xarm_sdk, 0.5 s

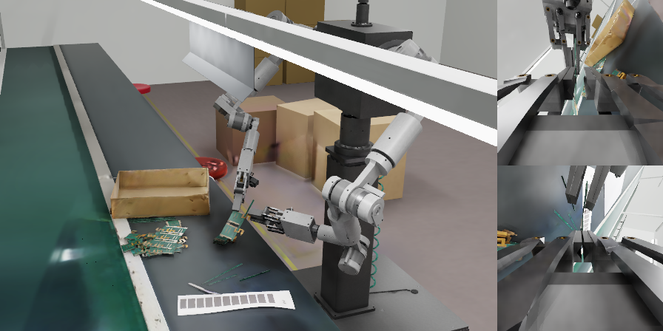R 394 70 155, 44 71 -55, 16 54 83, 2. L 348 110 141, 63 -77 1, -39 -33 -86, 13. Camera 934 1677 917, -32 -88 -34, -94 34 0
right.set_servo_cartesian([393.7, 70.4, 154.8, 123.4, 7.0, 152.7])
right.set_gripper_position(22)
left.set_servo_cartesian([347.7, 110.2, 140.7, -89.6, -30.9, -140.8])
left.set_gripper_position(146)

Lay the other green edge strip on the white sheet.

right.set_servo_cartesian([395.6, 73.3, 139.5, 121.3, -2.8, 149.3])
right.set_gripper_position(0)
left.set_gripper_position(160)
